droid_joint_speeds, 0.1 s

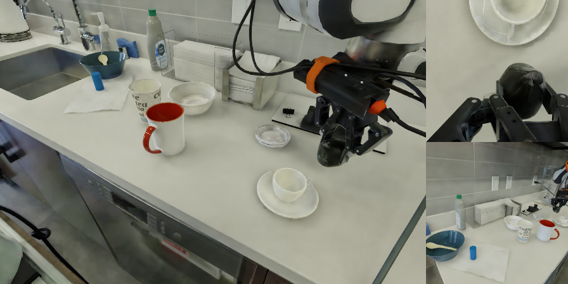R joints -30 31 -16 -97 10 127 -14, 491 -458 88, -1 0 -100, 56 83 0, 46. Camera 66 -431 398, 66 40 -63, 51 -86 0

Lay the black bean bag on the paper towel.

[0.25, -0.53, 0.02, -0.54, -0.12, 0.05, 0.01, 0.92]
